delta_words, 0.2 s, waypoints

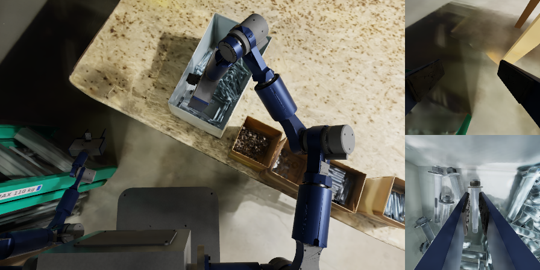R -12 714 297, -22 97 9, 39 0 92, 13. L -575 1258 307, -3 66 75, 100 2 2, 86. Base. Camera 735, 0 97 22, 100 0 0

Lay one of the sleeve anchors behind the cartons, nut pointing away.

R down 2 open 1 L right 0 tipaway 0 B500500500
